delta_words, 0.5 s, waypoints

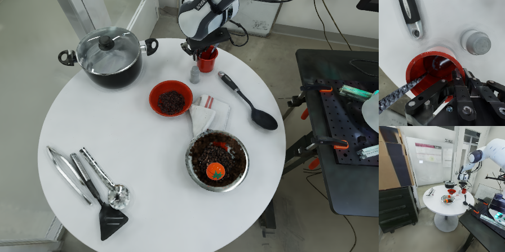R 32 649 639, 2 100 0, -94 2 -33, 5. Camera 718, 0 89 45, 100 0 0

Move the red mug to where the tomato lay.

R left 7 away 4 tipleft 1 close 5
